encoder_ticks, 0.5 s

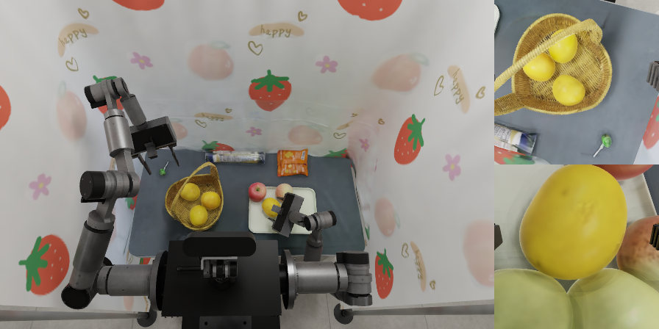R joints 107 -94 -93 -129 12 117 -58, 319 -195 78, 46 26 -85, 85 -40 34, 91. L joints 138 -112 -41 -51 -52 -120 1, 365 218 392, -32 -19 -93, -27 96 -10, 92. Camera -94 -43 1296, 46 -3 -89, -2 -100 2
3268,980,994,577,2188,3382,1386,91,3621,779,1577,1471,1454,682,2060,92

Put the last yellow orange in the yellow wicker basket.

3228,1004,959,661,2191,3249,1394,86,3621,779,1577,1471,1454,682,2060,92
